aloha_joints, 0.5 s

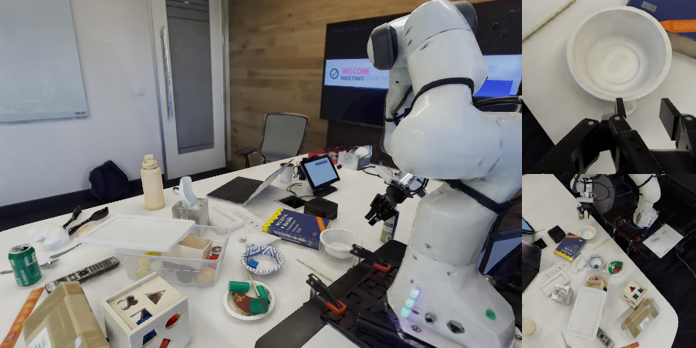R joints -38 41 -26 -121 66 123 19, 306 -380 138, 41 42 -81, 72 -70 0, 38. Camera -97 557 635, 69 -65 -33, -68 -74 3
[-0.658, 0.722, -0.450, -2.105, 1.148, 2.145, 0.334, 0.44]

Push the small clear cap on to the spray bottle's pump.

[-0.691, 0.792, -0.417, -2.073, 1.210, 2.164, 0.298, 0.43]
